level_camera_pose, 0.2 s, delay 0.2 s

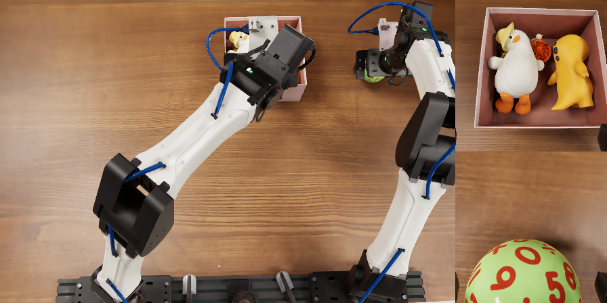R 380 859 496, -1 94 33, 100 0 4, 94. L 68 690 411, 2 73 68, 100 -4 2, 95. Camera 893, 0 95 30, 100 0 0
R595715374499594533600500504094 L517672353502573568600496502095

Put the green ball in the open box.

R595715374499594533600500504031 L517673353502573568600496502095
